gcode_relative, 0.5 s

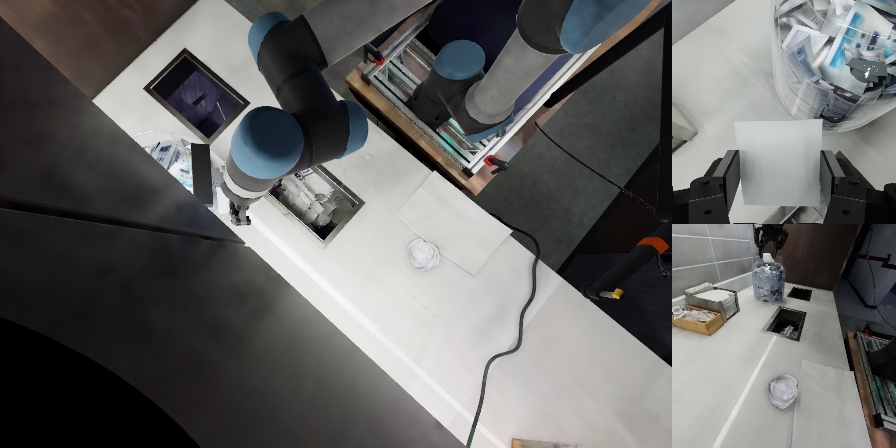R 648 -91 279, 35 -29 -89, -62 -79 1, 48. Camera 587 142 856, -8 -9 -99, -71 70 0

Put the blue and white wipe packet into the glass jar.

G91 G1 X60.9 Y-116.7 Z9.5 A-0.7 B-1.0 C2.1 S7.9
